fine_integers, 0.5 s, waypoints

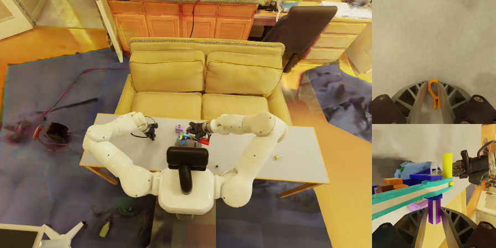R 416 7 376, 18 69 -70, 18 68 71, 15. L 435 265 219, 12 -23 -97, -88 -47 0, 16. Camera -164 -8 1500, 49 3 -87, 6 -100 0
41583,734,37583,3543,27890,11649,1455,43496,26539,21878,25600,-15432,3370,1556

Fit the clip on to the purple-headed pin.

41574,754,37556,3540,27898,11646,0,43217,26166,26123,25453,-15499,4979,0
